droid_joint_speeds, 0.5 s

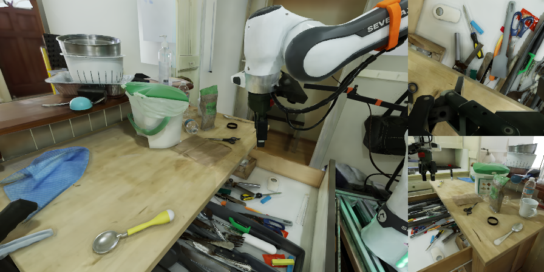R joints -3 -13 3 -133 -14 112 -1, 434 -49 149, -14 -22 -96, -14 97 -20, 89. Camera 465 538 423, 22 -87 -45, -96 -27 6

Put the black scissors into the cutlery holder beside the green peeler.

[-0.08, 0.18, -0.15, 0.09, 0.00, 0.19, -0.25, 0.55]
